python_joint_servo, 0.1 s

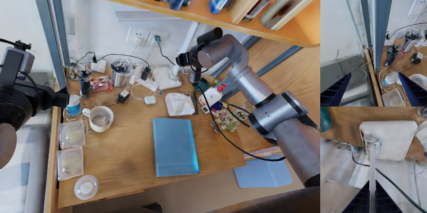R joints -73 -33 48 -51 -44 62 112, 643 -202 144, 48 -8 -87, -16 97 -18, 11. L joints -4 30 24 -126 48 74 101, 441 319 215, 78 -22 -58, -26 -96 0, 103. Camera 142 205 696, 39 -39 -83, -17 -92 36
right.servo_j([-1.271, -0.582, 0.831, -0.896, -0.769, 1.078, 1.956])
right.gripper.move(0.011)
left.servo_j([-0.062, 0.518, 0.415, -2.197, 0.830, 1.298, 1.758])
left.gripper.move(0.103)

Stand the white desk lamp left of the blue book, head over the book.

right.servo_j([-1.264, -0.594, 0.831, -0.925, -0.766, 1.086, 1.966])
right.gripper.move(0.000)
